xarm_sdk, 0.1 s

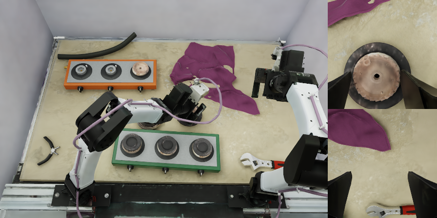R 336 -355 162, 53 -8 -84, -15 -99 0, 87. L 341 -88 38, 49 -60 -63, -77 -64 -1, 72. Camera -175 32 962, 49 -1 -87, 1 -100 1
right.set_servo_cartesian([336.0, -354.7, 162.4, -179.9, -32.7, -8.9])
right.set_gripper_position(834)
left.set_servo_cartesian([341.2, -87.9, 38.2, -179.5, -50.8, -50.9])
left.set_gripper_position(698)

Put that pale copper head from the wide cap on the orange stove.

right.set_servo_cartesian([336.2, -354.8, 162.5, -179.9, -32.7, -8.9])
right.set_gripper_position(847)
left.set_servo_cartesian([342.1, -88.0, 53.1, -179.5, -50.9, -50.9])
left.set_gripper_position(539)
